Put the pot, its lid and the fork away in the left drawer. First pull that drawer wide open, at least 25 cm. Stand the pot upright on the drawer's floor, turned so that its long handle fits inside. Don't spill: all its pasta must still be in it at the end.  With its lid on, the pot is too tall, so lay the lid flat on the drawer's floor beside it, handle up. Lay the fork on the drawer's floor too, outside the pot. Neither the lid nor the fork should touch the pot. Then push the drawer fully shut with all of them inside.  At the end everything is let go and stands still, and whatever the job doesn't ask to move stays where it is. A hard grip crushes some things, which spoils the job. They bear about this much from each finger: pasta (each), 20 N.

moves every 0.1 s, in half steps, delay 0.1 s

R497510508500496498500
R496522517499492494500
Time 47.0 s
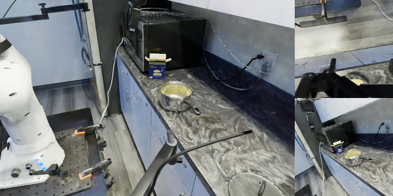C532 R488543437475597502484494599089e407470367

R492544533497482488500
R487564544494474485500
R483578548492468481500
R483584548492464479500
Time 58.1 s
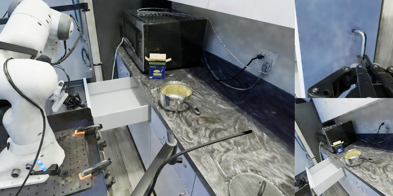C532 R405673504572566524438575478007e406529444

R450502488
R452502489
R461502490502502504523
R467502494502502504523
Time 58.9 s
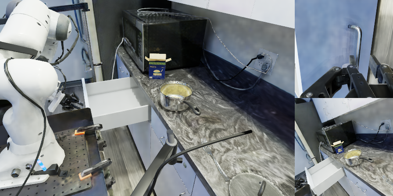C532 R400673504571566525438575477031e404530444

R495500489
R494500487
R494500487
R495500491
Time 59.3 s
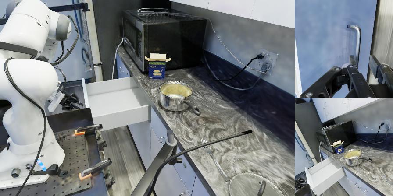C532 R400673503570567524437574477031e404530444

R497498492
R500498496
hold
hold
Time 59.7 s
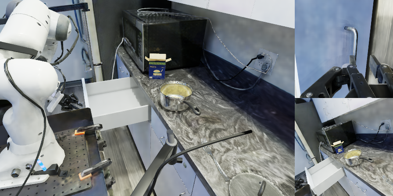C532 R399674502570567523436574478031e404530444

hold
hold
R492488497
R481480492
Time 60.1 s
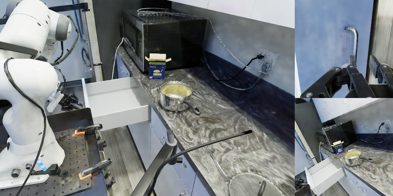C532 R399673502571567523436574478031e404530444

R468444486500502502500
R459410478500504504500
R479368476499510510500
R503338471498514514500
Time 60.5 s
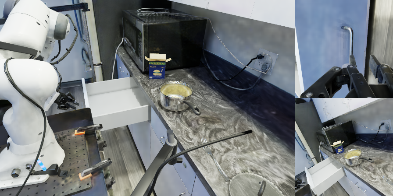C532 R392667500570569520434573481031e404524442

R538342463496514517500
R565358452496510515500
R580392441496508515500
R581420430494506515500
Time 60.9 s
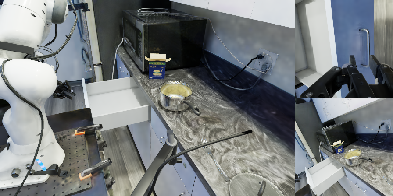C532 R397647497567573513428568489031e410509435

R578440425494504515500
R576450425496502515500
R574452425498502514500
R576456425497502512505
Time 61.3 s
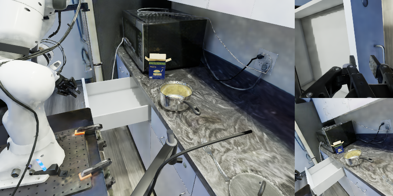C532 R408641487563577508423563492031e417497426

R576456425499502512505
R576458427499500512505
R576460427499500512500
R576462427499500510500
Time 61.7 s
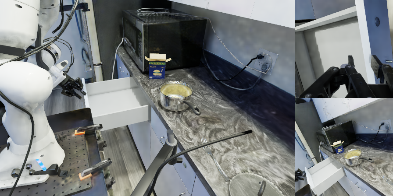C532 R418638478559580505420560496036e421489417

R576464429499500510500
R576464429499500510500
R579464431499500510500
R579464431501500510500
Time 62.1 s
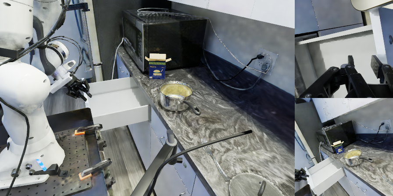C532 R429635468556583502417556499036e423483408

R579464431501500510505
R577466431501500510505
R577466433501500510500
R575466433501500510500
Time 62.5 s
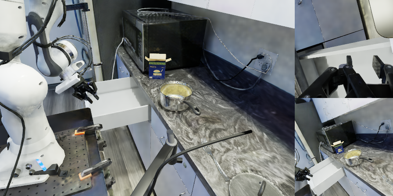C532 R441633458553585499415553503041e423478399

R577466433503498510500
R575466433503498510500
R575466433503498510500
R575466435503498508500
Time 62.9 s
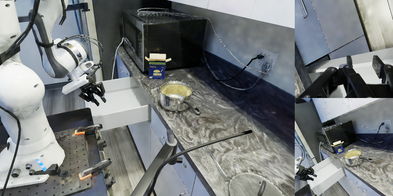C532 R452630449548587496413549508041e422475390

R575468435503496508500
R573470435503496508500
R573470435505496507500
R571470435505496507500
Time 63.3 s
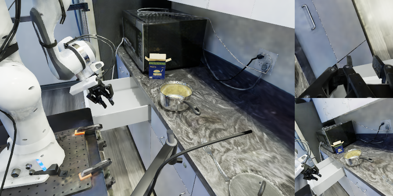C532 R463628439545589494412545512041e422473383

R571472435505496507500
R571472433505496507500
R571472435505496507500
R571472433505496507500
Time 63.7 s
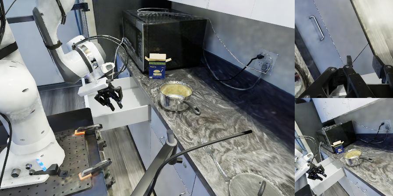C532 R474626430541591493410541516041e422472378

R569472436505496507500
R567474436505496507500
R567474436505498507500
R567474436505498509500
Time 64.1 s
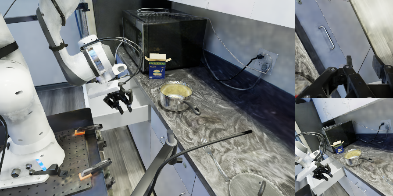C532 R486624420537593492410538520041e423471374

R568474440505500509500
R570474442505500507500
R572474443507498505500
R574474443507498505500
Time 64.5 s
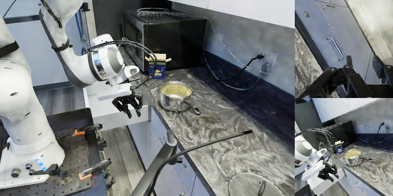C532 R496622410532594491409533524041e424471371

R578476443507498505500
R580476443507498505500
R580478445507498505500
R582482442507498505500
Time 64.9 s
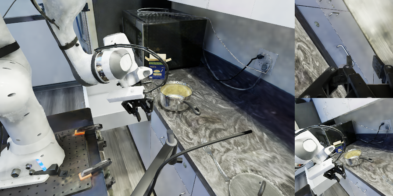C532 R506619400527596492409529529041e425471368

R584486442504498504500
R586488440504498504500
R587490438502500504500
R589490435503500506500
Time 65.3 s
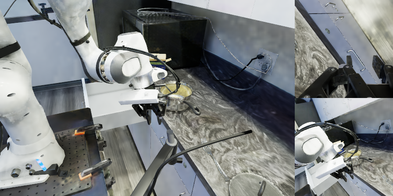C532 R516616392524597494409525533041e428472368

R589490433501500506500
R589490431501498506500
R591490429500498504500
R590490427498500504500
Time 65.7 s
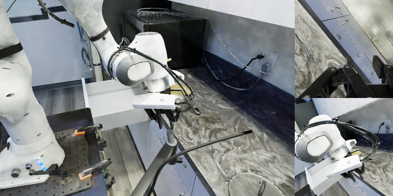C532 R527615383520598495409520537041e433473368

R590490427498500504500
R592490427499500506500
R592490427501500506500
R594490425501500506500
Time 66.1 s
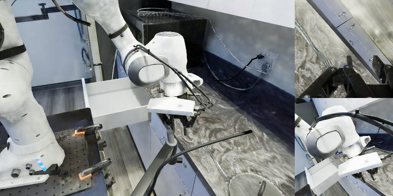C532 R538613374516599495410517541041e439475369

R596492423501500506500
R594492425501500506500
R594492425501500506500
R596494425501500506500
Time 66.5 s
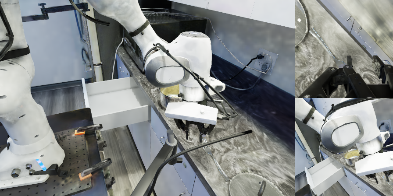C532 R549612364512599496412512545041e446478369

R594494427500500504500
R596494427500500504500
R596494427501500506500
R596494425501502506500
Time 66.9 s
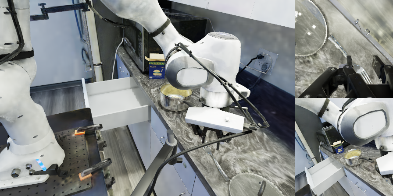C532 R560610355508600497413509549041e455483368

R598494424503502506500
R598494422503502506500
R596494423503500506500
R594496425502500504500
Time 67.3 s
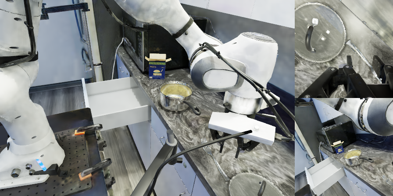C532 R571609346504600498415505553041e463489366

R589496429502500504500
R581498436
R572498445502498502500
R561500453
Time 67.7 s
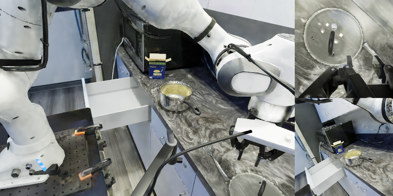C532 R580608338501600499417502556041e471496364

R552500458500496502500
R544498461
R538498465500496500500
R534498466
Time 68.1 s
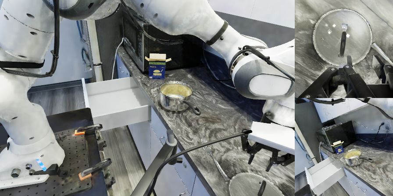C532 R585608335500600499417500556041e475501362

R530498466
R528498467502496500500
R528496467
R525498469
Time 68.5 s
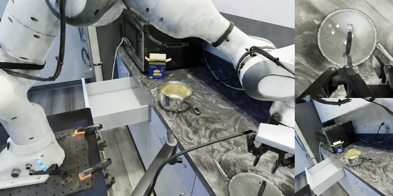C532 R587608334499600500418499557041e477504361

R521498473
R515500476
R512500479
R510498481
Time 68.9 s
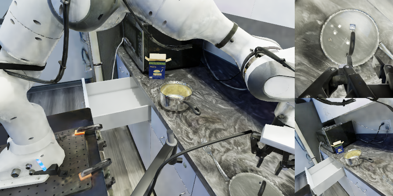C532 R589608333498600500418499557041e478505361

R510498479
R508498481
R507500487
R503500494
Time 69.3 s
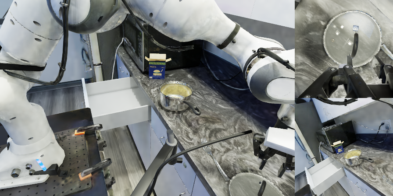C532 R590607330499600500417500555041e479506360

hold
R500500504
R500500504
hold
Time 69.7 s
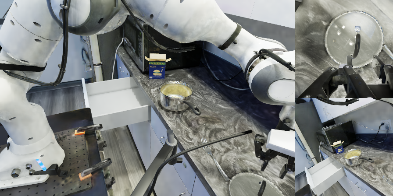C532 R590608330500600500416500555041e479507359

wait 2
R498504500500504500500
R498508500
R498534500500514500500
R498558498498522500500
R498582496498524498500
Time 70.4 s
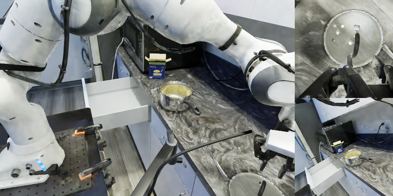C532 R590610331499600501418498557041e480508359

R501596494498522498500
R501588494496516496500
R502572496496512496500
R502548496498510496500
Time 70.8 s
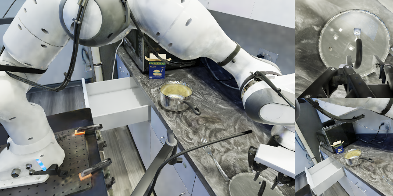C532 R589624331498600501422498562041e483513359

R502528500498508496500
R504512500498508496500
R506502499497506494500
R506500499497506494500
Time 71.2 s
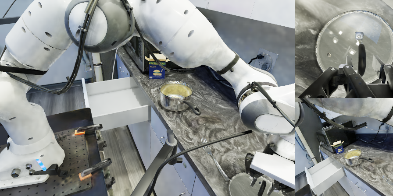C532 R589628330498600501422498563041e484515359

R504500500498506496500
R502500500498506496460
R502502500498506496460
R500502502500504496462
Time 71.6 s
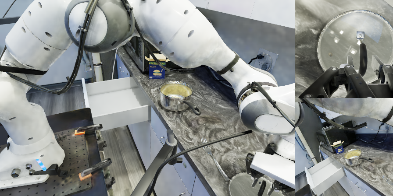C532 R590627330499600500423499564028e484515359

R498502502500504498472
R494502503500502500482
R494500501500502500488
R494500501500500500488
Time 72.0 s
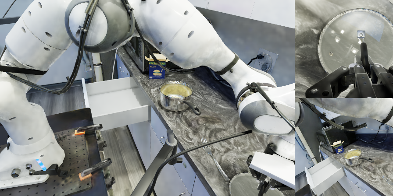C532 R590628330500600500424500565013e484515359

R494500501500500500488
R494494501
R494490501
R494464503
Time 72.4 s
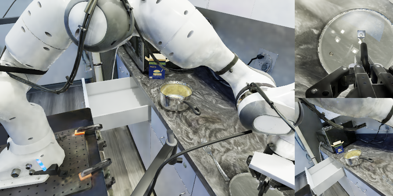C532 R590628330500600500424500565013e484514359

R496436502
R496412500
R496390500
R492406499
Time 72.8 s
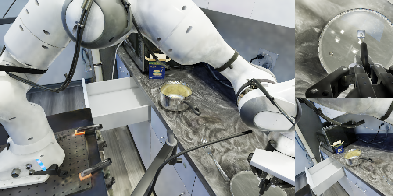C532 R591622331501600501424500566013e482512359

R492432497
R489458495
R489476493496498504490
R489482493497498506490
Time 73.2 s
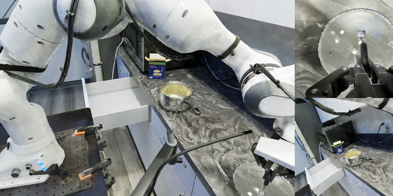C532 R591616331502600502425500566013e480509359

R493480493496498504490
R497478492
R499478494
R501484494
